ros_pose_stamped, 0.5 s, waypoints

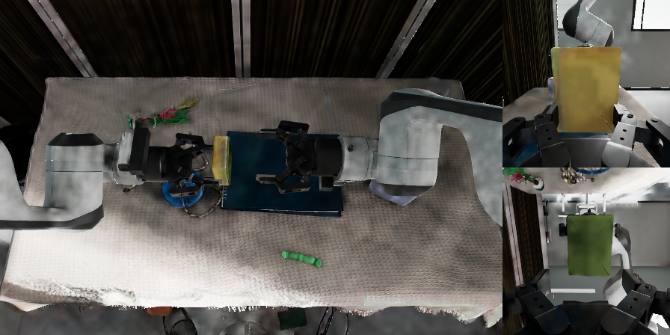R 483 9 206, -6 100 -1, -100 -6 0, 85. L 471 98 160, 7 -100 -1, -100 -7 0, 58. Camera 201 4 851, 37 3 -93, 9 -100 1
right_pose: {position: {x: 0.4827, y: 0.0089, z: 0.2061}, orientation: {x: -0.519, y: 0.485, z: 0.512, w: 0.483}}
right_gripper: {position: 0.0849}
left_pose: {position: {x: 0.4713, y: 0.0983, z: 0.1597}, orientation: {x: 0.520, y: -0.482, z: 0.516, w: 0.480}}
left_gripper: {position: 0.0582}

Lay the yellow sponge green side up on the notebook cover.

right_pose: {position: {x: 0.4725, y: 0.0760, z: 0.2056}, orientation: {x: -0.516, y: 0.484, z: 0.519, w: 0.480}}
right_gripper: {position: 0.0846}
left_pose: {position: {x: 0.4716, y: 0.0984, z: 0.1604}, orientation: {x: 0.520, y: -0.482, z: 0.518, w: 0.479}}
left_gripper: {position: 0.0180}
